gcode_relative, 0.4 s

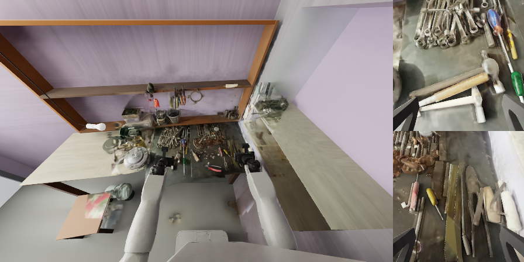R 601 -284 200, 79 -8 -61, 1 -99 14, 89. L 585 289 175, 76 7 -64, -3 -99 -14, 89. Base. Camera 155 61 924, 69 0 -73, 0 -100 0

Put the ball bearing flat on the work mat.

M100 (base) 20.1 -1.9 0.0
